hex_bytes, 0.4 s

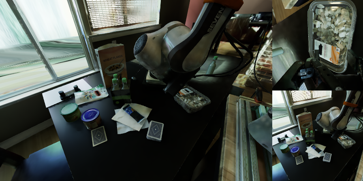R 225 329 452, 64 72 27, -65 69 -31, 55. Camera 463, -2 59 81, 100 4 0

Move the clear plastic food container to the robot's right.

8418797B08327E782E61E
